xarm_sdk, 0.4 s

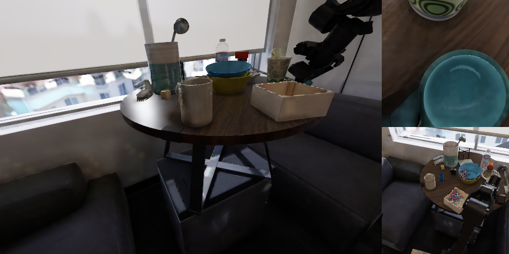R 442 -162 37, 48 -23 -85, -18 -97 16, 55. Camera 201 488 175, 74 -48 -47, -57 -82 -6
arm.set_servo_cartesian([441.5, -161.5, 36.5, 169.0, -30.4, -4.7])
arm.set_gripper_position(547)

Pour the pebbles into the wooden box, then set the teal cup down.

arm.set_servo_cartesian([440.1, -160.5, 40.3, 169.0, -30.4, -4.7])
arm.set_gripper_position(849)
